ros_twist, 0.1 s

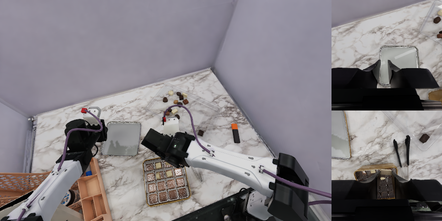R 303 -95 111, 48 -16 -86, -24 -97 4, 33. L 516 169 96, 80 -29 -53, -35 -94 0, 26. Camera 125 -10 756, 50 -17 -85, -34 -94 -1

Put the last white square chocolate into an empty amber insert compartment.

right_twist: {linear: {x: -0.134, y: 0.041, z: -0.010}, angular: {x: 0.02, y: 0.08, z: 0.17}}
right_gripper: {position: 0.000}
left_twist: {linear: {x: 0.000, y: 0.000, z: 0.000}, angular: {x: 0.00, y: 0.00, z: 0.00}}
left_gripper: {position: 0.026}
